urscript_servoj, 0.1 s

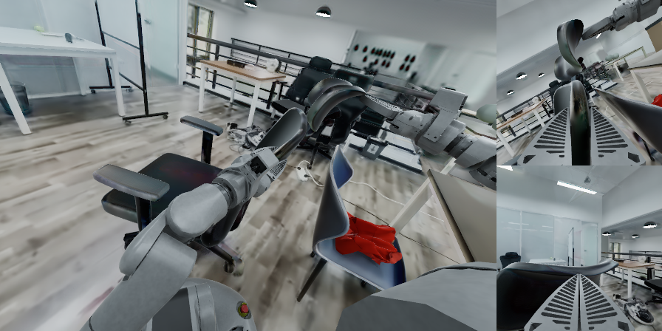R joints -99 -47 70 -106 61 -31 43, 347 -558 1090, 96 26 10, 26 -97 1, 0. L joints 68 2 48 -127 30 30 -24, 311 -293 908, 58 -81 0, -72 -51 -47, 35. Base. Head -22 35. Camera -115 4 1174, 76 -38 -53, -32 -93 19
servoj([-1.7292, -0.8274, 1.2206, -1.8571, 1.0648, -0.5471, 0.7431]) # right
rq_move(255) # right
servoj([1.1921, 0.0338, 0.8305, -2.2233, 0.5171, 0.5263, -0.4105]) # left
rq_move(181) # left
set_base([0.000, 0.000, 0.0000])
set_head([-0.3846, 0.6130])

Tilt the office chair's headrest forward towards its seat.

servoj([-1.7224, -0.8247, 1.2058, -1.8817, 1.0721, -0.5484, 0.7146]) # right
servoj([1.1938, 0.0317, 0.8291, -2.2227, 0.5119, 0.5212, -0.4092]) # left
rq_move(255) # left
set_base([0.000, 0.000, 0.0003])
set_head([-0.3841, 0.6112])
